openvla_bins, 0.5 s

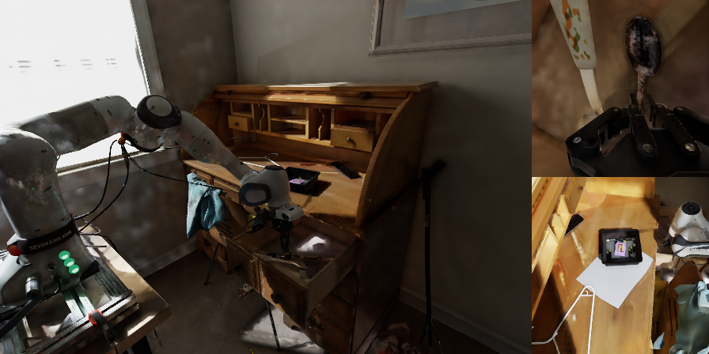R 85 296 979, 16 95 25, 11 -27 96, 11. Camera 847, -6 -92 -38

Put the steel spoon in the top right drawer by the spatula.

128 128 127 128 128 128 0
